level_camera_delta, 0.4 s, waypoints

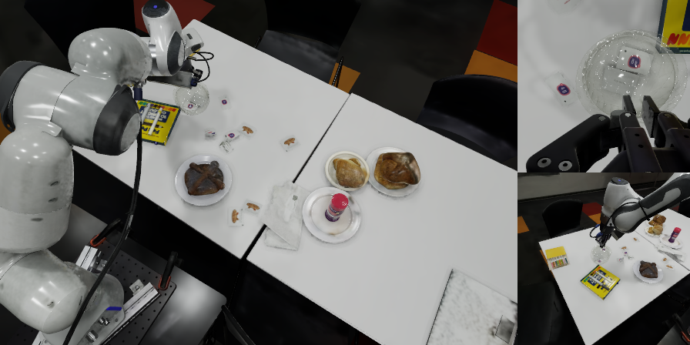R -232 937 814, 5 99 15, -96 1 27, 16. Camera 1072, 1 89 45, 100 -1 0

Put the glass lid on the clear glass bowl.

R502523507500500501485
